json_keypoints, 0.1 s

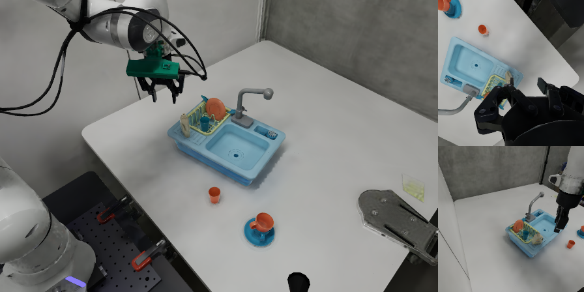R 471 195 309, -1 0 -100, -66 75 1, 59. Camera 98 -436 878, 47 48 -74, 72 -69 1
{"arm": {"points": [471.6, 194.2, 429.5, 496.9, 165.1, 309.2, 444.8, 224.4, 309.8]}}

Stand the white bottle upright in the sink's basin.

{"arm": {"points": [508.3, 197.7, 397.9, 538.1, 172.5, 277.8, 477.8, 222.7, 277.9]}}
